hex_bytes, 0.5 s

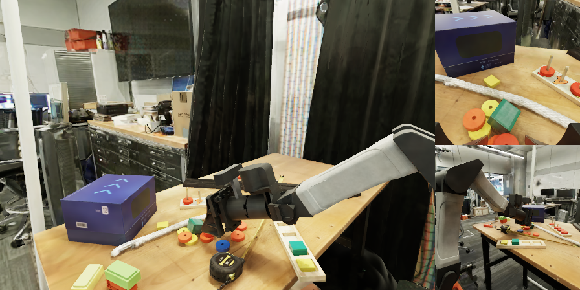R -26 357 569, -78 33 53, 56 0 83, 49. Camera 393, -1 23 97, 100 2 0

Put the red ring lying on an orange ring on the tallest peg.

8057FE7F97FF7FF7FE545
